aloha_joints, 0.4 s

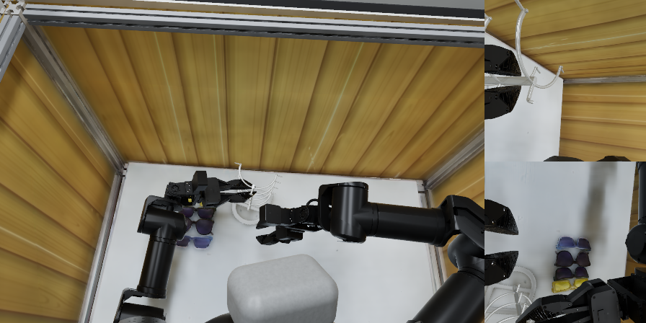R joints -90 -49 94 -132 -68 52 11, 338 -1 212, 8 53 -85, 100 -1 9, 22. L joints -14 14 -7 -91 -1 12 -74, 480 19 191, 19 -95 -26, -98 -18 -5, 11. Camera 41 60 1270, 45 -1 -89, 2 -100 1
[-0.250, 0.242, -0.129, -1.596, -0.024, 0.205, -1.284, 0.12, -1.565, -0.852, 1.647, -2.295, -1.181, 0.911, 0.196, 0.24]

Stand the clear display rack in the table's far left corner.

[-0.274, 0.307, -0.148, -1.766, 0.047, 0.374, -1.259, 0.00, -1.565, -0.852, 1.647, -2.295, -1.181, 0.911, 0.196, 0.25]
